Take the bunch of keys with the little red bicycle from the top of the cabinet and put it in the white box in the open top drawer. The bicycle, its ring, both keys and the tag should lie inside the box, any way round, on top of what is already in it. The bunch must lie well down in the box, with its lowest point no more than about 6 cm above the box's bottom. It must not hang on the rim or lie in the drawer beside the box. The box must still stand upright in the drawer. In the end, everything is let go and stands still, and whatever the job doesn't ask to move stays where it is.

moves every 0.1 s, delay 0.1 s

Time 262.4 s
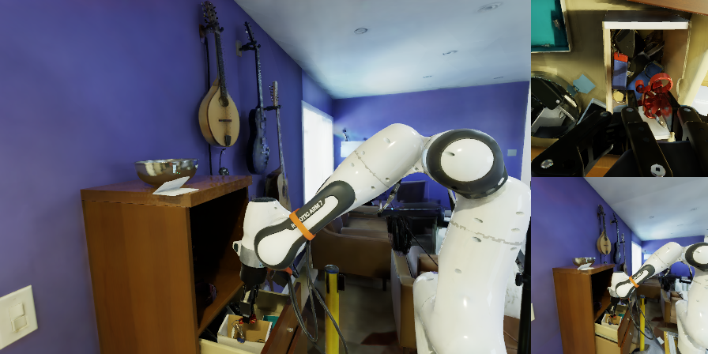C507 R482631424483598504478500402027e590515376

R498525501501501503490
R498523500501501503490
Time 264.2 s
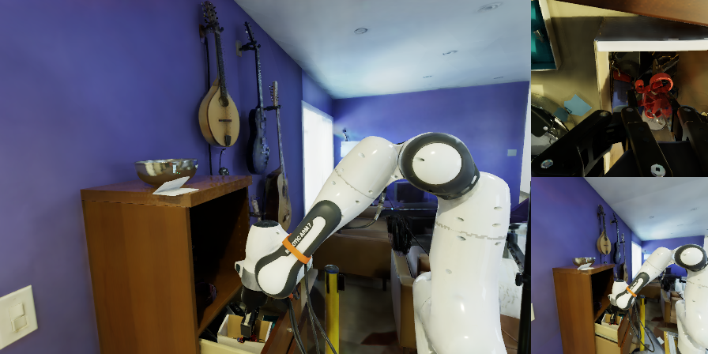C507 R481644424480598505477501403027e581516379

R501499499
R501499499
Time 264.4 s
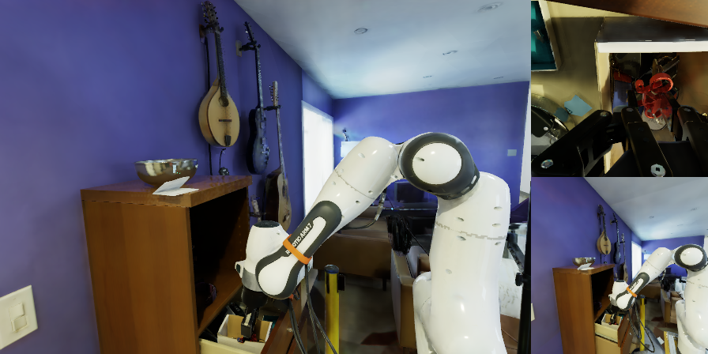C507 R481644424480598505477501403027e582516379

R501499499
R501498499
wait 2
R500499500500500500514
R500499500500500500513
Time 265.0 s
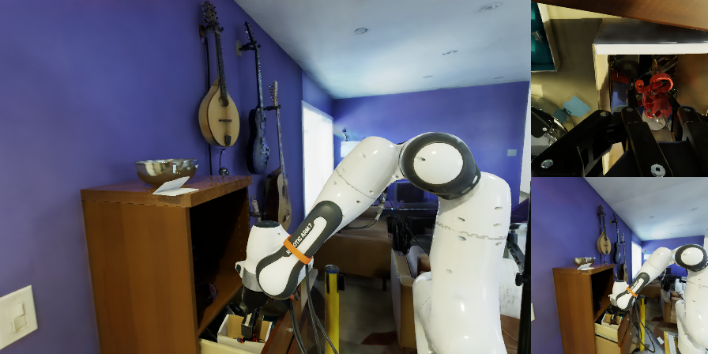C507 R481644424480598505477500403027e582516379

R500499500500500500513
R500499500500500500506
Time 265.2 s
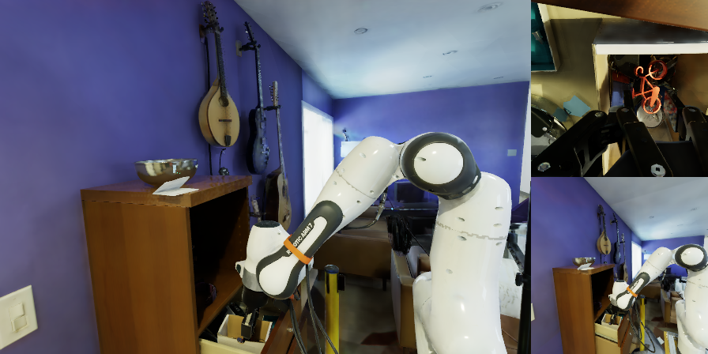C507 R481644424480598505477501403040e582516379

hold
hold
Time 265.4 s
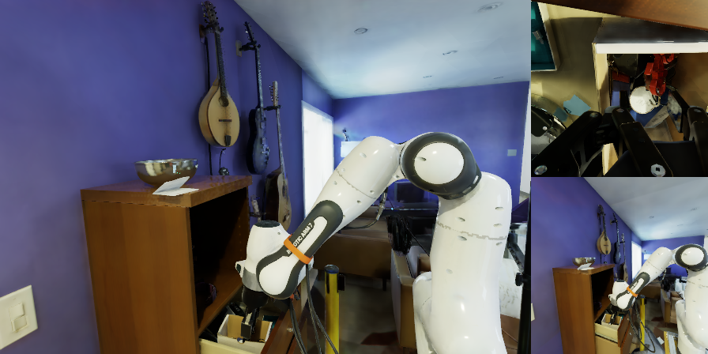C507 R481643424480598505477501403040e582516379

hold
hold
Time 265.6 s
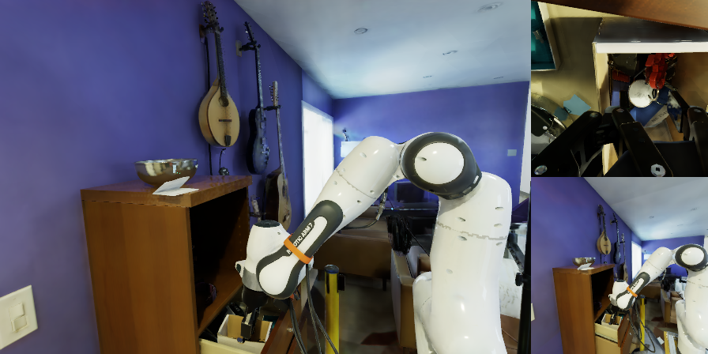C507 R481643424480598505477501403040e582516379

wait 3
R501494500
R502487500
R504473499
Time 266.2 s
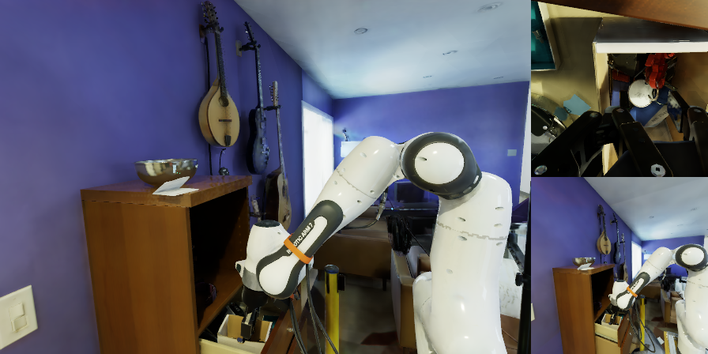C507 R481643424479598505477500403040e583516378

R507462498
R508448498500500499509
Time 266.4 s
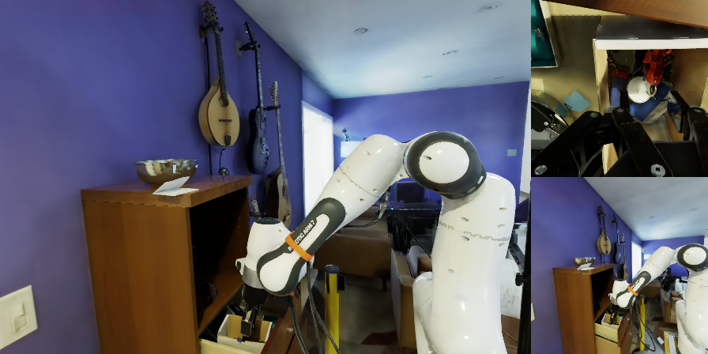C507 R482639423479598504478500403040e586516377

R509438499501500499509
R510436501501501498517
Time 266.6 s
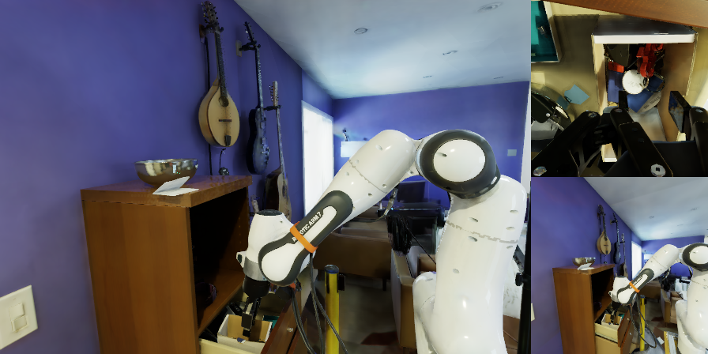C507 R483631422478598503478498402049e592515376

R510439502502501498511
R508458505502502498508
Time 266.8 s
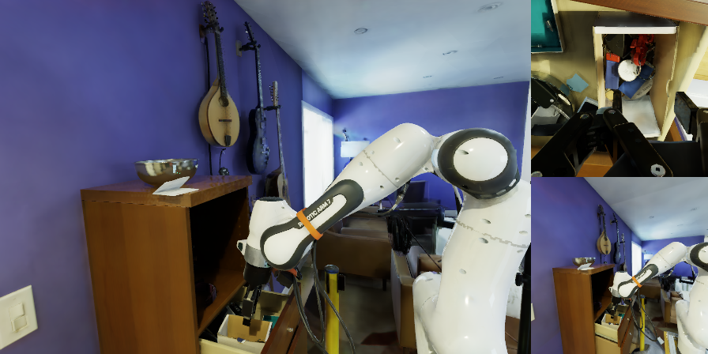C507 R484622421478597502480498402060e599516374

R506476507503503497500
R504492508503503497500
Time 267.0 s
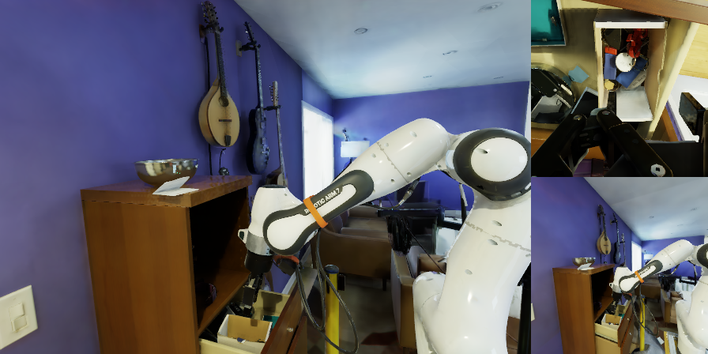C507 R485616420477597502480497402060e602516373

R502499509503503496500
R501501509503503496500
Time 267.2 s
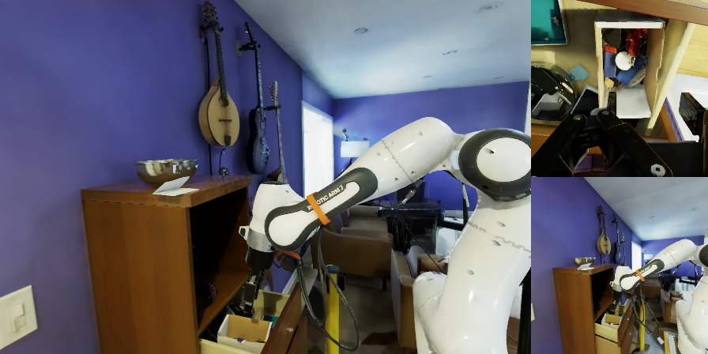C507 R485616420477597502480497402060e603516372

R501501509503503496500
R499500508502503497500
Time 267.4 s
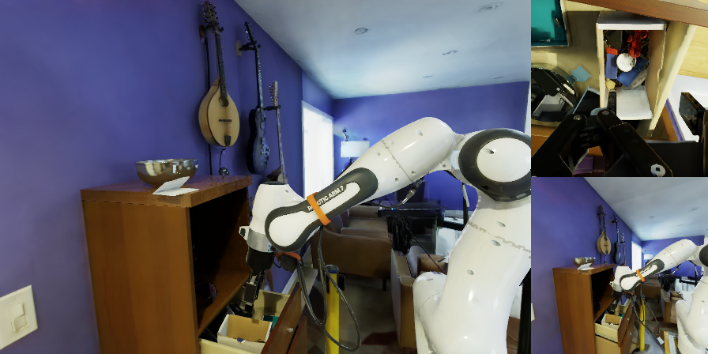C507 R486616421478598504479499402060e603516372

R498500506501502498500
R497500504
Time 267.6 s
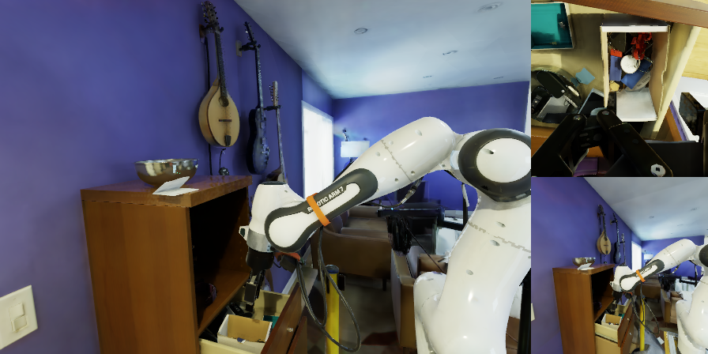C507 R486616422479598505478500402060e602516372

R498500502
R498500501
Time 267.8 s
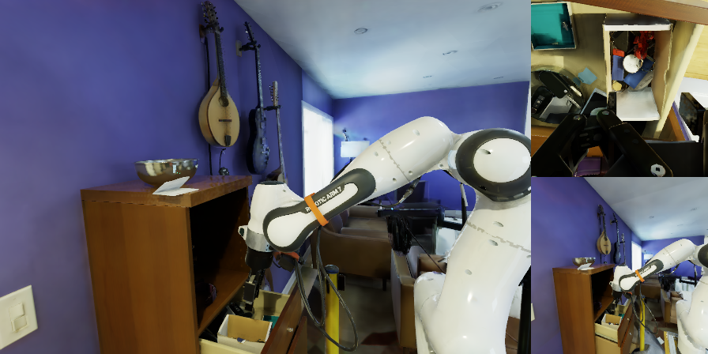C507 R485616422480598505477500403060e602516372

hold
hold
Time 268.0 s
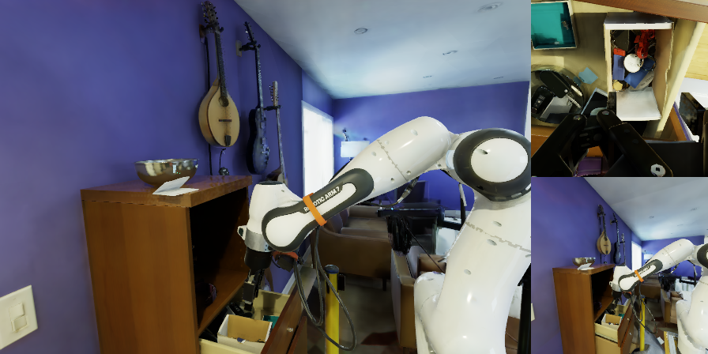C507 R485616423480598505477500403060e601516372

hold
hold
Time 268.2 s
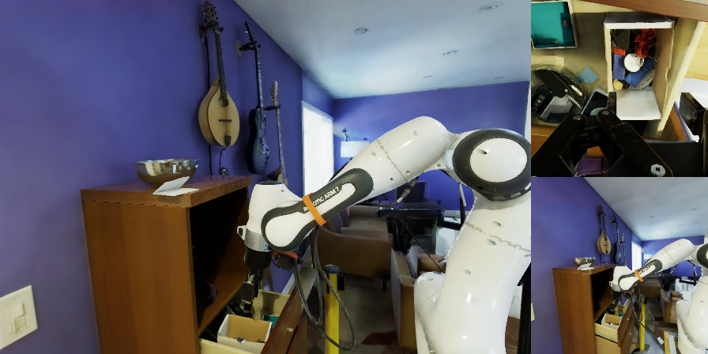C507 R485616423480598505477500403060e601516372

hold
hold
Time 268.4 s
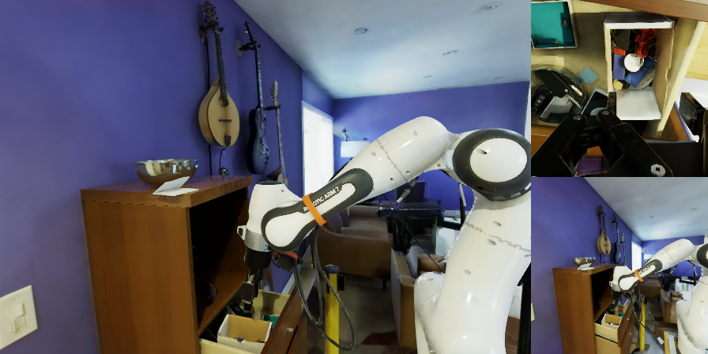C507 R485616423480598505477500403060e601516372

hold
hold
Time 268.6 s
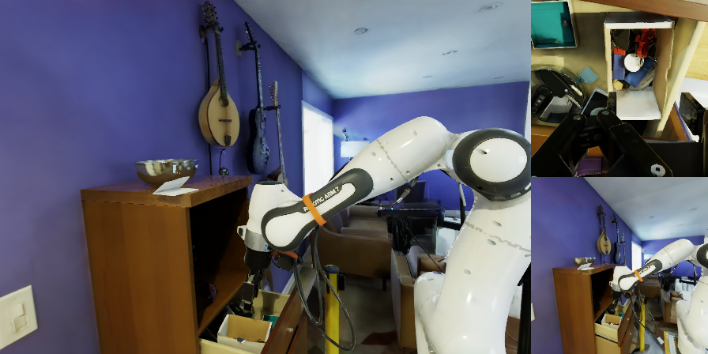C507 R485616423480598505477500403060e601516372

hold
hold
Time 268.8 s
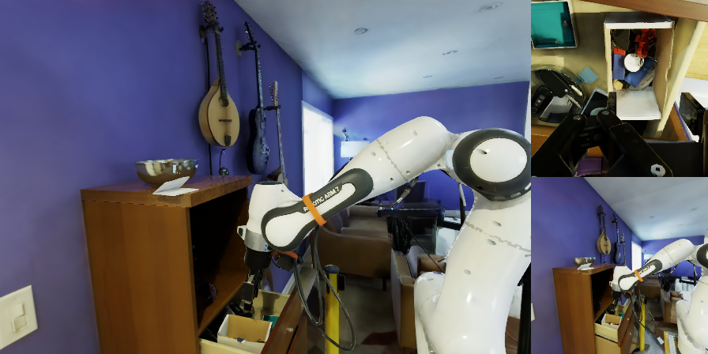C507 R485616423480598505477500403060e601516372

hold
hold
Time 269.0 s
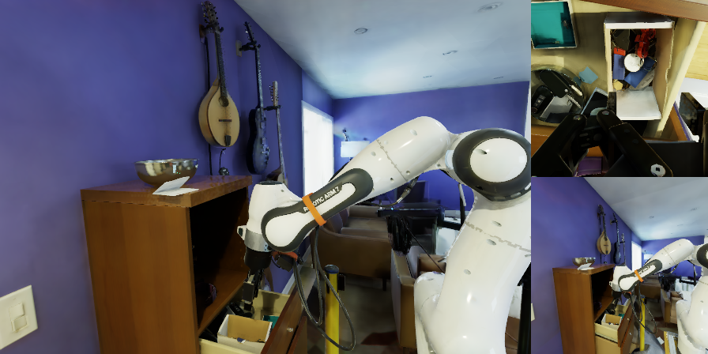C507 R485616423480598505477500403060e601516372

hold
hold
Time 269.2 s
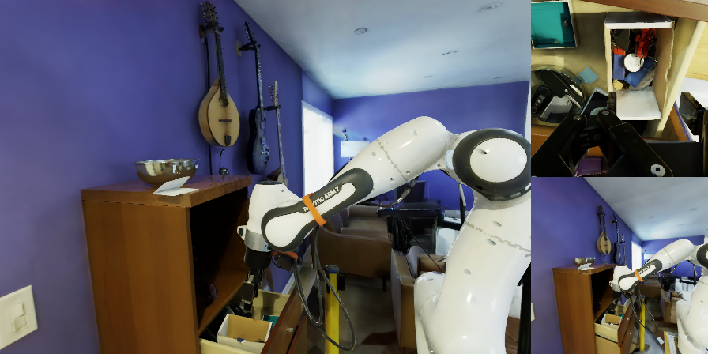C507 R485616423480598505477500403060e601516372

done
